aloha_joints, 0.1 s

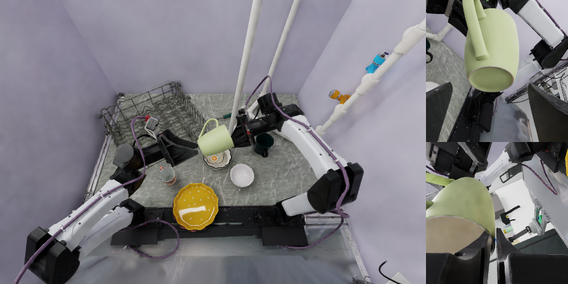R joints 18 85 78 -61 -70 39, 198 -64 312, -17 94 -31, -21 -34 -92, 6. L joints -29 47 26 37 40 -60, 173 57 328, 33 -92 22, -68 -7 73, 89. Camera -123 6 855, 52 -2 -86, -1 -100 2
[-0.499, 0.813, 0.458, 0.647, 0.707, -1.045, 1.00, 0.312, 1.488, 1.363, -1.065, -1.226, 0.681, 0.06]

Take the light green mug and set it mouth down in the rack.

[-0.509, 0.809, 0.460, 0.631, 0.690, -1.023, 1.00, 0.312, 1.488, 1.363, -1.065, -1.226, 0.682, 0.00]
